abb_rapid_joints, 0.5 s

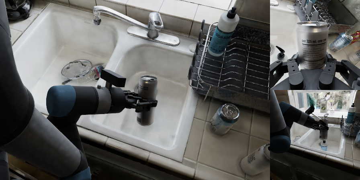R joints -228 -65 151 -233 -90 -34, 412 -262 123, 56 -63 -54, -42 -77 47, 53. Camera 65 -348 758, 49 18 -85, 34 -94 0
MoveAbsJ [-228.1,-65.3,150.8,-233.0,-90.5,-34.0], vmax, fine, tool0;
g_MoveTo 53.1;

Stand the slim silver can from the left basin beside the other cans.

MoveAbsJ [-254.2,-48.4,140.1,-253.6,-62.1,-17.3], vmax, fine, tool0;
g_MoveTo 52.8;
